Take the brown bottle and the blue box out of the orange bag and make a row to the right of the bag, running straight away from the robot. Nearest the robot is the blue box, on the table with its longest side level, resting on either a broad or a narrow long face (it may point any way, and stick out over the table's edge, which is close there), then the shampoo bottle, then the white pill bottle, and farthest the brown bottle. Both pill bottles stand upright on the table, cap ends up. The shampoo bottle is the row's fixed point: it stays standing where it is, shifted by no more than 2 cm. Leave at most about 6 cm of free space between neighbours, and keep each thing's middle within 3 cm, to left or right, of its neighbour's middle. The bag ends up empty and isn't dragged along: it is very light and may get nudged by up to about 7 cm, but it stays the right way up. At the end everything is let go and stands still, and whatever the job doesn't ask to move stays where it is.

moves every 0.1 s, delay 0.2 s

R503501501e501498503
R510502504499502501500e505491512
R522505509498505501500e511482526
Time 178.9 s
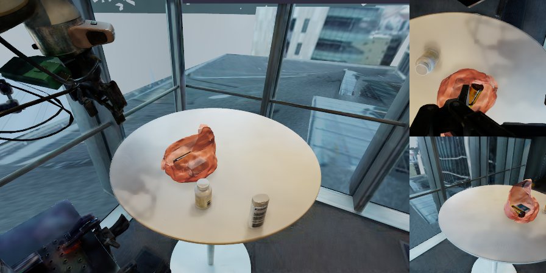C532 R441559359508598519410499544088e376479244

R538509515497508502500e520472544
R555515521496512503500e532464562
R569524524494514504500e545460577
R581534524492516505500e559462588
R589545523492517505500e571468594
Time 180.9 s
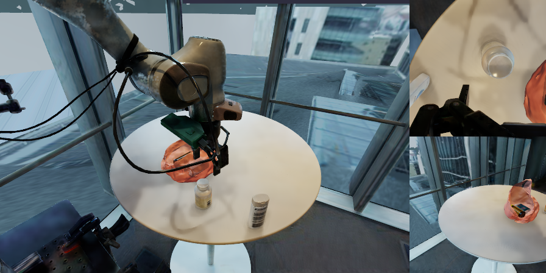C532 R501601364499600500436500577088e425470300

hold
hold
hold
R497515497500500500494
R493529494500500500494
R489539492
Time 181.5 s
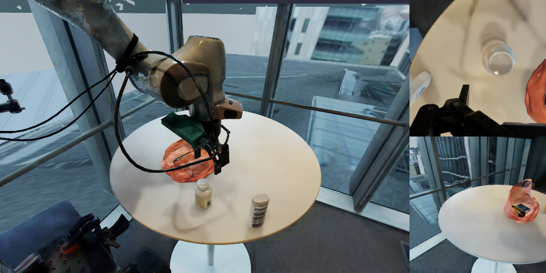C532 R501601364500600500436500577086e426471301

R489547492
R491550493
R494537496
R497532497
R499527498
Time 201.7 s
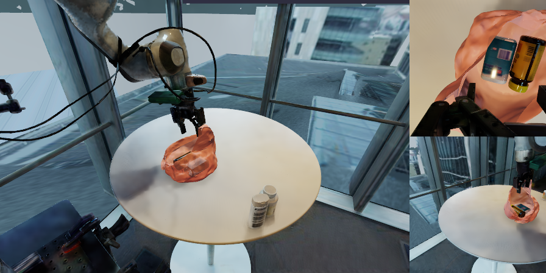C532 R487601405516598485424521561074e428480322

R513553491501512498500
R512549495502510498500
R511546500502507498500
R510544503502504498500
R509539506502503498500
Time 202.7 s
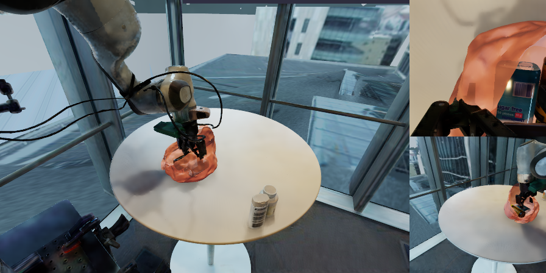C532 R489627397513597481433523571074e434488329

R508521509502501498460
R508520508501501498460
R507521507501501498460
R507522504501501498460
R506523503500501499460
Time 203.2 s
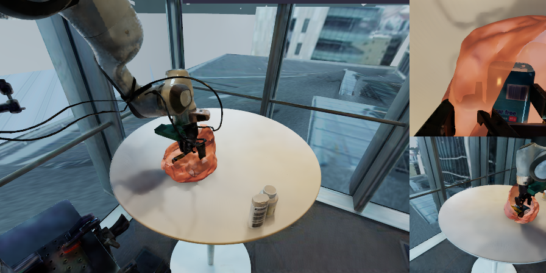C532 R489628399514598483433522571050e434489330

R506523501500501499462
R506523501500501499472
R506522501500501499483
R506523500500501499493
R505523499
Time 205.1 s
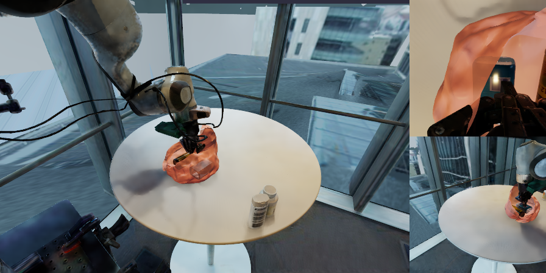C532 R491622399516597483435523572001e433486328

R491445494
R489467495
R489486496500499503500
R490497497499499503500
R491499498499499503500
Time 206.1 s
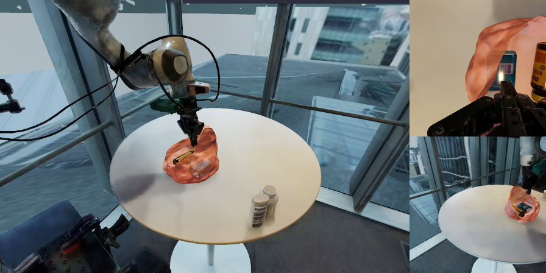C532 R490604398515597483434523572001e427479320

R500498500
hold
hold
hold
hold
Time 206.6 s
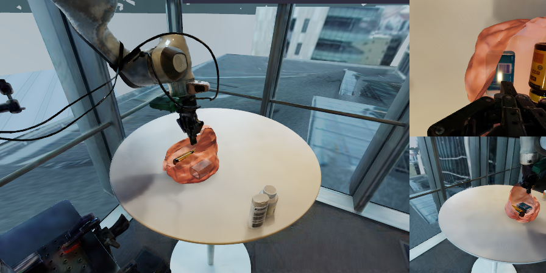C532 R490603398515597483434523572001e427479320

R503505500499499500540
R505509500499498499540
R507512501499498499540
R510514502499498498540
R512516503499498498540
R513515505499497497536
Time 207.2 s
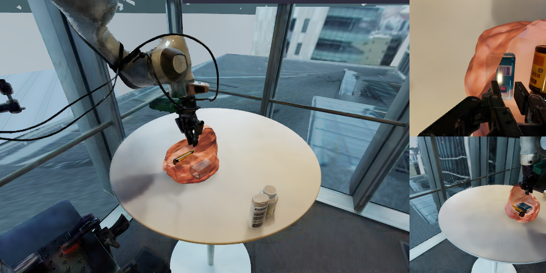C532 R489604397515597482433523571034e427479320

R514515506499497497526
R515514508500497496516
R517515510500497496507
R516513511501497496500
R515511511501498497500
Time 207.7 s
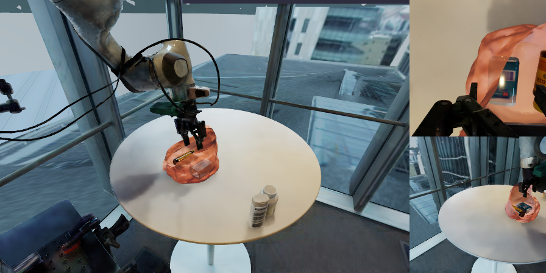C532 R490607396515597480432525569070e428480321

R513509511501498497500
R513507511501498497500
R512506510501498497500
R512506510501498497500
R510506508
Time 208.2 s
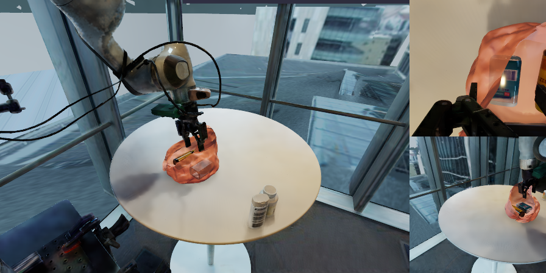C532 R491608397516597481432525569070e429481322

R507505506
R504503504
R501501502
hold
R499498499
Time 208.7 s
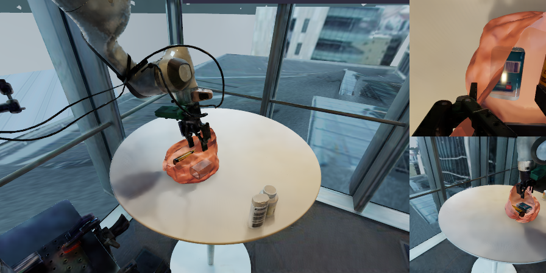C532 R494610399518597481431526568070e430482324

R499498498
R499498498
R499499498
R499499498
R499499498
R498499498
R498499499
R498499499
R498499499
R498499498
R499499498
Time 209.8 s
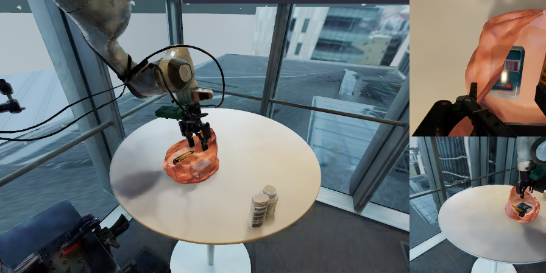C532 R494610399518597481432526568070e430483324

R499499498
R499499498
R499499499
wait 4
R501513499
R502526499
R503538499
R505547499
R507545501
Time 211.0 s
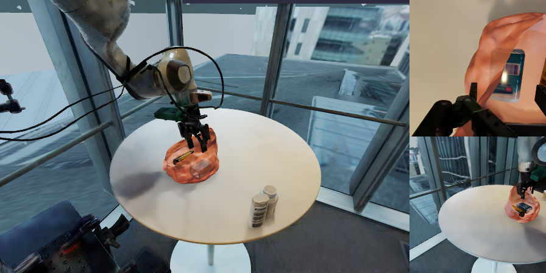C532 R493613398519596482431526568070e431483325

R507541502
R507534503
R508530504
R508528504
R508527505
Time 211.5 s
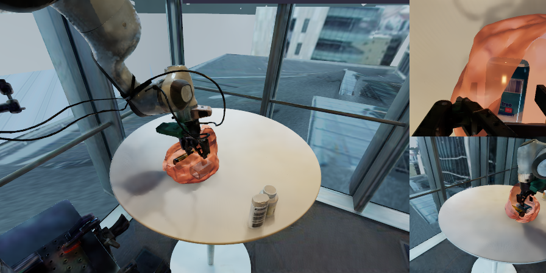C532 R493626396518597481431526568070e434488329

R508525505
R508524506
R508518507500500500460
R509513507500500499460
R509510507500500499460
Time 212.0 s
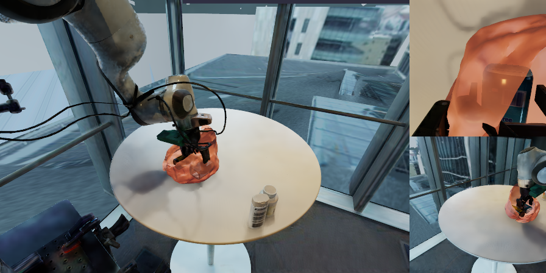C532 R493632396518597481431526568067e435490331

R509508507500501499460
R508508506500501500460
R508508506500500500460
R507508505
R504508503
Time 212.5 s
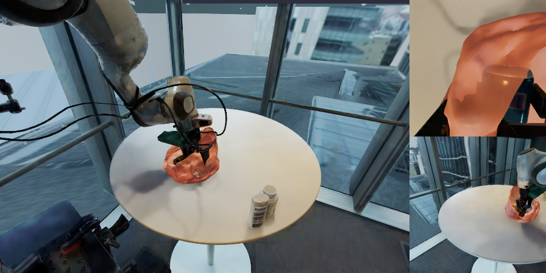C532 R494633396518597482431526568058e436491332

R502508501
R501508500
R499504500
R498501501
R496482502
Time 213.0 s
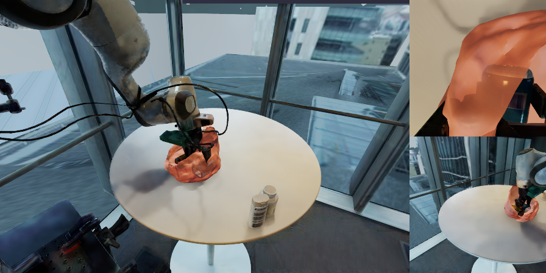C532 R495633398519597482432526568058e436491332

R493463504
R491444502
R487430498
R484423493
R483422489498500503490
R483443487498499503490
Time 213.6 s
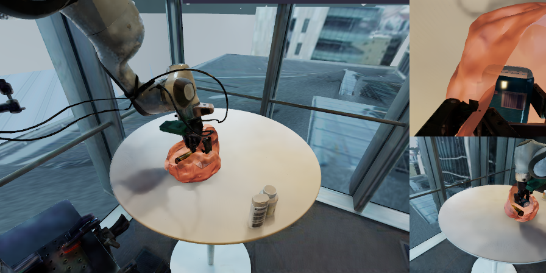C532 R496618401521596483433527569058e433487329

R483465486498499504490
R484485486498498504490
R485495487498498505490
R486497488498499504490
R487495490499499504490
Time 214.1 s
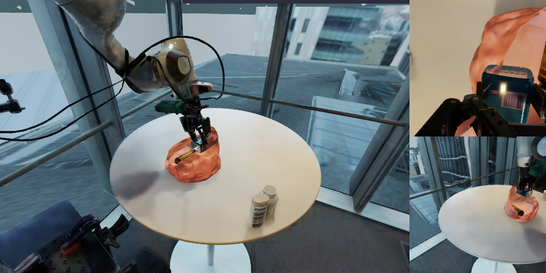C532 R495605400522596482433528569058e428481323

R489493492499499503490
R492492494
R496494496
R498497498
hold
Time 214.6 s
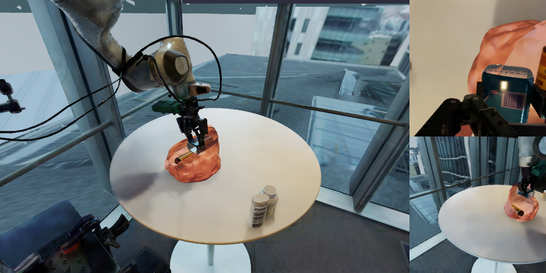C532 R492604398519596481432526568058e428480322

R501502500
R502503501
R502502502
R502502502
R502502502
R502502502
R502502503
R502502503
R502502503
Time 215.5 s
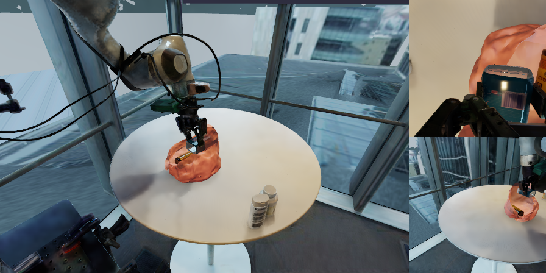C532 R491604397518596481432526568058e427479321

R502502503
R502502503
R502501503
R502500503
R501500502
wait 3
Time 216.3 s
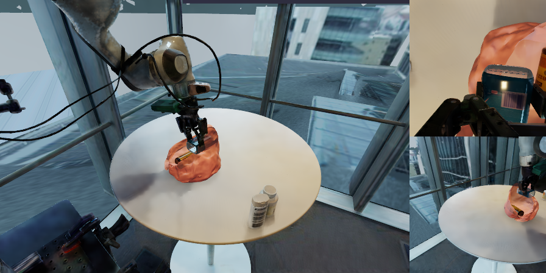C532 R492604398518597481432526568058e428479321

hold
R505501486500495500490
R509502471500490500490
R513503458500485500490
R510500461500487499490
R508497456501486499490
R506494454501484499490
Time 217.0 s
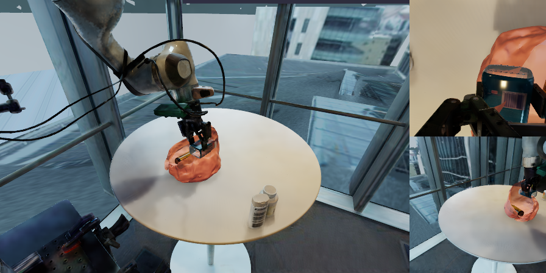C532 R496607391519597482425526561058e428478318

R507494448501482499490
R504494457501486498490
R504494456501486498490
R503495455501484499490
R505496450501482499490
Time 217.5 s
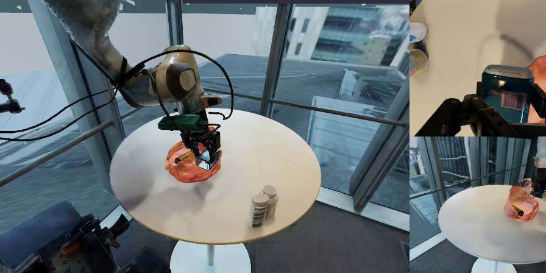C532 R501607378522597486416526548058e428475311

R503495459501486499490
R504495457501486499490
R503495456501484499490
R505496452501482498490
R502496460501486498490
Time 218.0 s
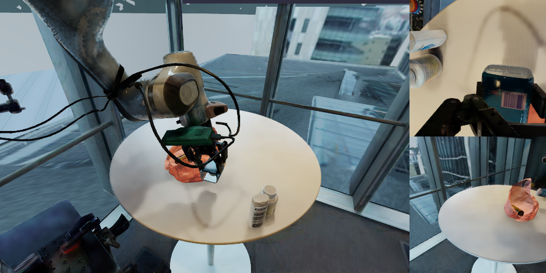C532 R505608364523597490409525533058e427472304

R503497460501486499490
R504498459501485499490
R507499455501482499490
R504498463501486499490
R505501463501486499490
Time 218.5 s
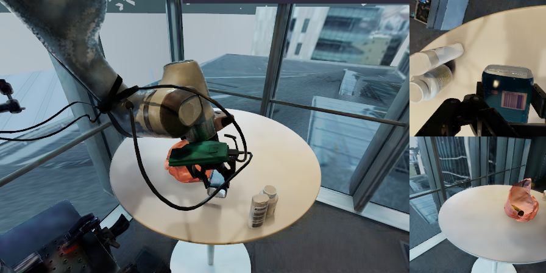C532 R510610349525597495405525516058e427471299

R506503464501485499490
R509506460501483499490
R506505468501487499490
R509513473502489499490
R513521478502489499490
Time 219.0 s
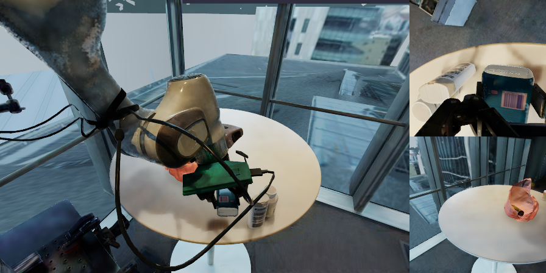C532 R515612335526597498403526499058e429471295

R517529479502488500490
R514525484501491500490
R513527491501494500490
R512526498501495499490
R511526502501496499490
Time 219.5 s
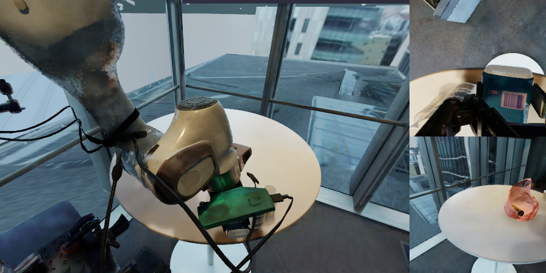C532 R520620327525597502404525489058e436474295

R510524502501496499490
R508517501501497499490
R507514500
R505511501
R504510501
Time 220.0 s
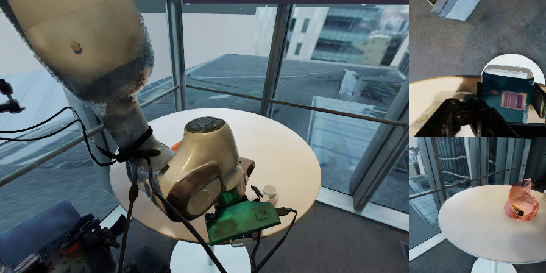C532 R523628327525597503404525486058e443479298

R503510501
R503508501
R503508500
R503508500
R502507500
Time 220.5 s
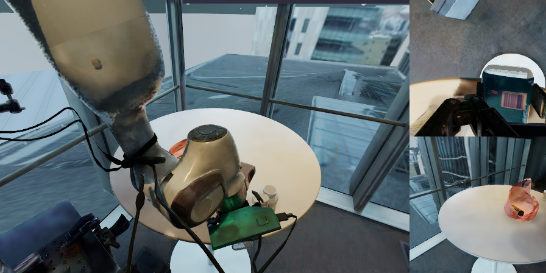C532 R523632328525597504404525486058e446481300

R502505500
R501502501
R500502501
hold
hold
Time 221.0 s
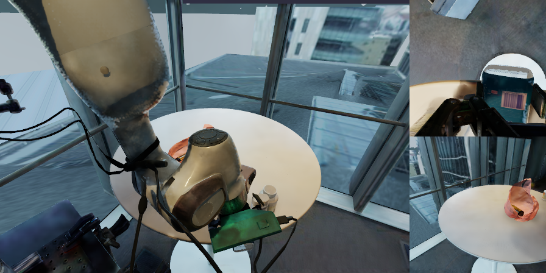C532 R524633327525597504404525486058e448482301

hold
R500502500
R499502500
R498502499
R498502499
R498502499
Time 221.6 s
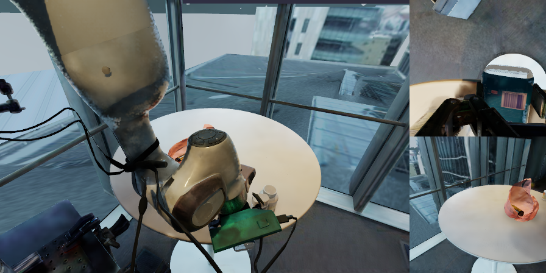C532 R524633328526596504405527485058e448482301

R498502499500500501514
R498502499500500501509
R498502499500500501509
hold
R501497500
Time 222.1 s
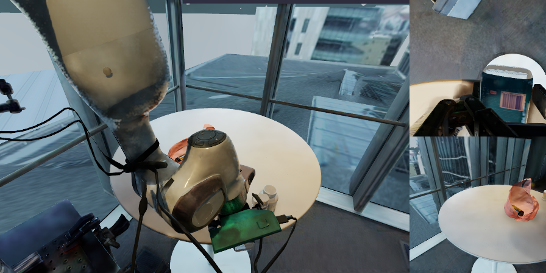C532 R524634327526597504405526485066e448483302

R502495501
R502495501
R501495500
R500496500
R499496500
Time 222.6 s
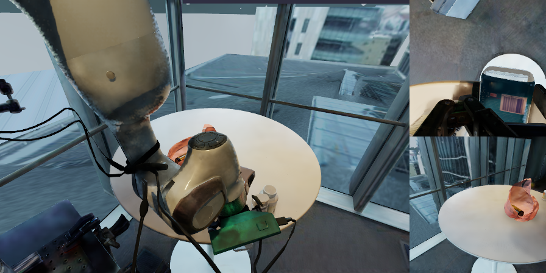C532 R524634328525597504405526485066e449483301

R499497500
R494474500
R489453500
R488434504
R487422506
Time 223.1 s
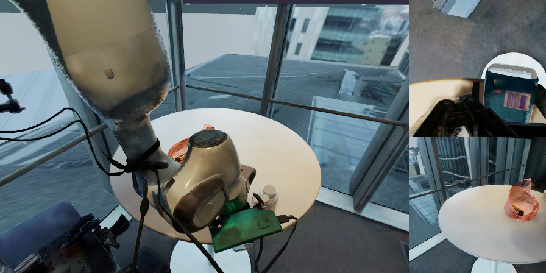C532 R525631329527596505405527485066e445480299

R480426520499505503500
R473436532499510506500
R467460540500513508500
R467480544501516508500
R470494545501518509500
